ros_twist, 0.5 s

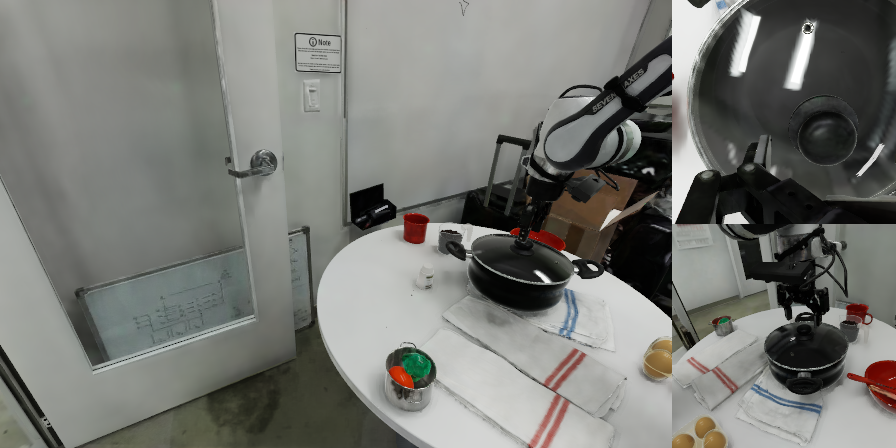R 637 -125 171, 0 1 -100, -10 99 1, 84. Camera 329 711 578, 72 -52 -45, -58 -81 1

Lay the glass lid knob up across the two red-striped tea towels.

twist: {linear: {x: 0.000, y: 0.000, z: -0.019}, angular: {x: 0.00, y: 0.01, z: -0.01}}
gripper: {position: 0.043}
